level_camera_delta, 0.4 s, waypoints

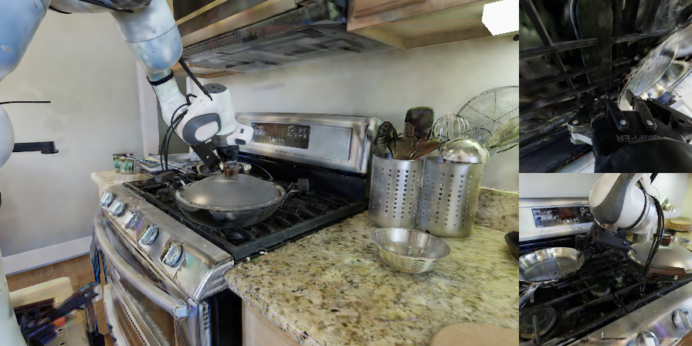R -91 224 987, 9 83 55, -56 -42 72, 41. Camera 297, 0 21 98, 100 0 0

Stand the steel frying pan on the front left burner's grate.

R500508512501502501499
